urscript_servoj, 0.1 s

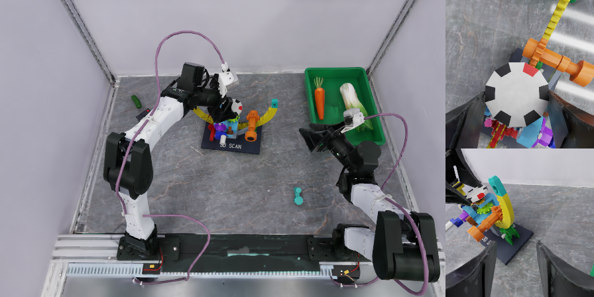R joints -3 67 18 56 -37 22, 328 -208 206, 82 57 9, 56 -77 -31, 45. L joints -20 110 91 -23 41 30, 429 36 182, 29 -82 -50, -94 -34 2, 70. Camera -149 24 948, 48 4 -88, 1 -100 -4
servoj([-0.0504, 1.1728, 0.3209, 0.9700, -0.6516, 0.3786]) # right
rq_move(113) # right
servoj([-0.3502, 1.9135, 1.5932, -0.4059, 0.7219, 0.5222]) # left
rq_move(35) # left

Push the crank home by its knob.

servoj([-0.1428, 1.1453, 0.2506, 1.1103, -0.7912, 0.2804]) # right
rq_move(114) # right
rq_move(41) # left
